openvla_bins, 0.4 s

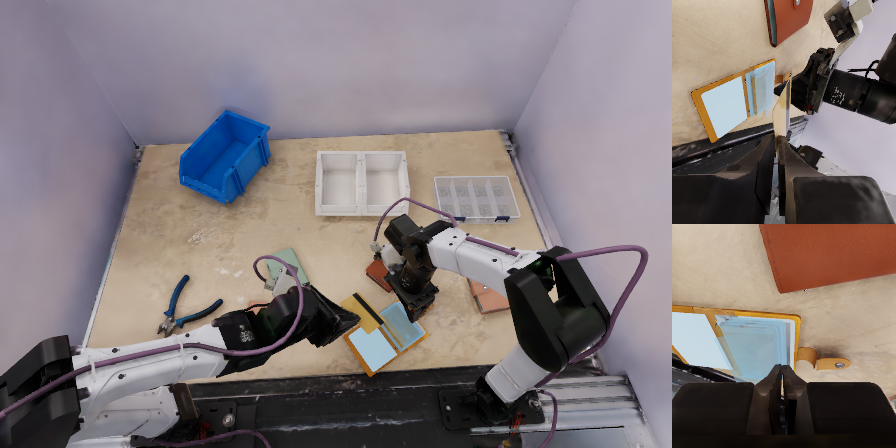R 169 202 859, -11 61 78, 83 -38 41, 0. L 29 185 757, 61 -11 78, 44 -77 -45, 2. Camera 864, -1 -54 -84

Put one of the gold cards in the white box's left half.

128 128 128 128 128 128 0 110 92 134 124 110 109 0
